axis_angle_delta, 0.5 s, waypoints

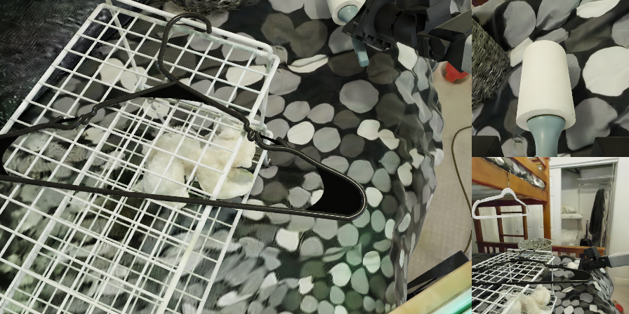R 600 34 422, 82 -13 -56, -44 -77 -46, 20. Camera 209 503 1074, 37 -20 -91, -48 -88 0

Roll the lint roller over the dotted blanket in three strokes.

position: 3.0 7.1 -4.1; rotation: 0.10 0.99 -0.10 5.5; gripper: 0.0
